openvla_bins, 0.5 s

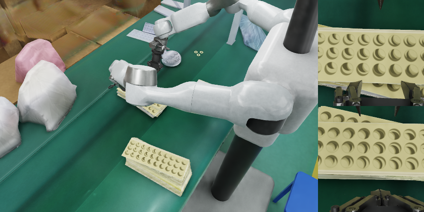R -41 -144 1361, -18 85 49, -88 -36 31, 0. L -110 -51 1281, 20 32 92, 87 38 -32, 63. Camera 1031, 0 -65 -76

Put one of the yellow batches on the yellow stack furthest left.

119 128 128 127 131 132 0 119 128 128 126 127 128 178
